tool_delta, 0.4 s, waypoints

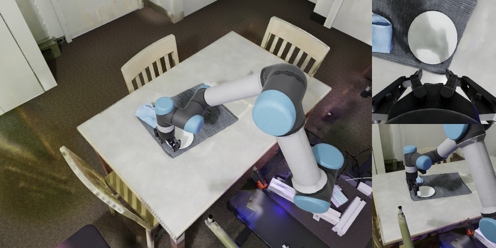R -84 1116 720, 0 100 0, 80 0 -60, 65. Camera 1162, 0 80 60, 100 0 0

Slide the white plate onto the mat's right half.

R505495519500500501501
